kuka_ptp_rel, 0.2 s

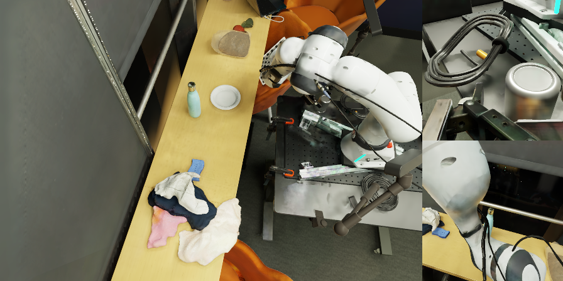R joints 1 58 -43 -120 14 94 -33, 125 -238 224, -83 44 -34, 47 88 -2, 88. Camera 520 635 1394, 9 -44 -89, -99 -17 -1

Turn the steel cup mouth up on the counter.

PTP_REL {A1 0.15, A2 -0.12, A3 -0.14, A4 -0.30, A5 0.07, A6 0.22, A7 -0.09}
GRIP(88.1)
